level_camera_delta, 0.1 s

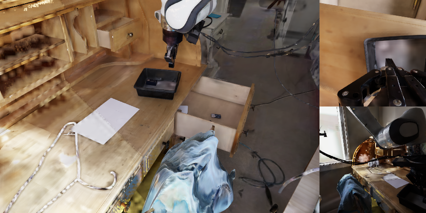R 47 420 837, 0 98 19, -29 18 -94, 0. Camera 525, 0 60 80, 100 0 0

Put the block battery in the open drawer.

R494497507501500501531
